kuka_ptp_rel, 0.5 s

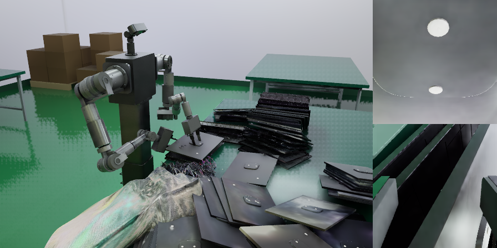R joints 116 -80 -160 -102 22 38 -76, 205 121 67, 32 83 -46, 29 38 88, 41. L joints -89 -93 157 -124 20 115 131, 343 174 76, 33 -4 -94, 13 99 0, 71. Camera 944 -1677 905, -32 88 -34, 94 34 0

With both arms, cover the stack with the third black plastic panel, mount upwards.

R: PTP_REL {A1 1.38, A2 -0.77, A3 1.03, A4 -0.85, A5 10.53, A6 5.66, A7 -10.08}
R: GRIP(40.1)
L: PTP_REL {A1 4.51, A2 -2.43, A3 -1.89, A4 -0.25, A5 5.98, A6 -1.98, A7 5.59}
L: GRIP(56.0)
